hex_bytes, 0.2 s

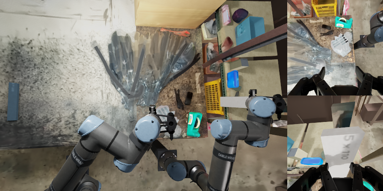R 705 715 19, 62 78 7, 4 6 -100, 59. L 162 741 -70, 28 96 1, 1 0 -100, 87. Camera 1197, 15 99 7, 99 -15 0

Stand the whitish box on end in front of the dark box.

85081C8147E68287F9CA9800800800800800800000
